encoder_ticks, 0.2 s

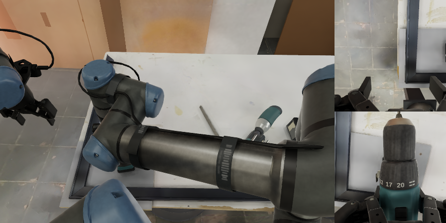R joints -21 -105 -94 -71 90 59, 333 185 193, 0 0 -100, 16 -99 0, 51. L joints -49 -69 -115 -86 90 40, 339 426 280, 0 -1 -100, 0 -100 1, 87. Camera -49 21 867, 60 1 -80, 1 -100 0
1804,858,974,1243,3072,2718,51,1489,1266,740,1065,3073,2508,87

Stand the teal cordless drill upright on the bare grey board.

1804,852,968,1251,3072,2718,11,1489,1266,740,1065,3073,2508,87
